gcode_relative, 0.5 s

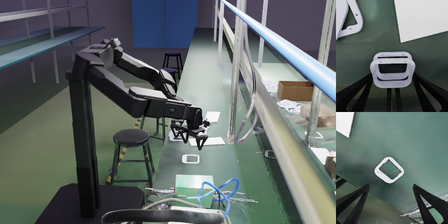R 525 -243 85, 0 0 -100, 71 -70 0, 98. L 427 17 32, -4 -3 -100, -1 -100 3, 87. Camera 560 -1766 809, -10 93 -34, 99 10 0

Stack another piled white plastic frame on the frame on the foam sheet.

T1 G91 G1 X0.0 Y0.0 Z0.0 A0.0 B0.0 C0.0 S100.0
T2 G91 G1 X4.3 Y-1.3 Z-7.0 A0.4 B0.2 C0.5 S80.1
